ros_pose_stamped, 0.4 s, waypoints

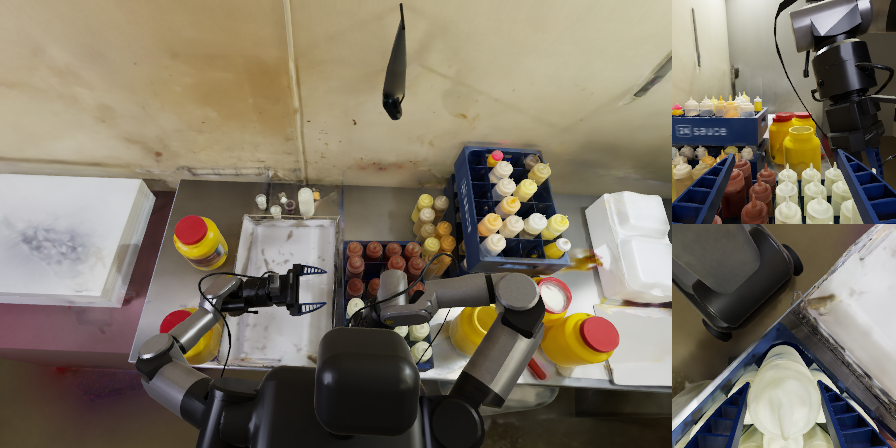R 201 -63 238, -22 21 -95, 68 74 1, 56. L 330 58 348, 3 -97 23, -100 -3 0, 86. Camera 4 28 1359, 47 0 -88, 4 -100 2
right_pose: {position: {x: 0.2011, y: -0.0626, z: 0.2383}, orientation: {x: -0.357, y: -0.921, z: -0.059, w: 0.144}}
right_gripper: {position: 0.0560}
left_pose: {position: {x: 0.3299, y: 0.0581, z: 0.3485}, orientation: {x: 0.446, y: -0.429, z: 0.564, w: 0.547}}
left_gripper: {position: 0.0861}

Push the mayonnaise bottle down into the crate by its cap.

right_pose: {position: {x: 0.1993, y: -0.0630, z: 0.1785}, orientation: {x: -0.360, y: -0.920, z: -0.057, w: 0.146}}
right_gripper: {position: 0.0157}
left_pose: {position: {x: 0.3298, y: 0.0579, z: 0.3485}, orientation: {x: 0.446, y: -0.429, z: 0.563, w: 0.548}}
